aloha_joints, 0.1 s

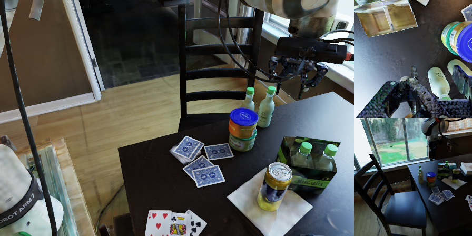R joints -8 38 1 -82 -2 120 -40, 713 -92 226, -1 -2 -100, -57 82 -1, 53. Camera 172 -406 623, 37 66 -66, 85 -52 -4
[-0.131, 0.656, 0.010, -1.432, -0.031, 2.097, -0.703, 0.60]

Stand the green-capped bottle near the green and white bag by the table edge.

[-0.207, 0.641, 0.022, -1.446, -0.016, 2.096, -0.856, 0.61]
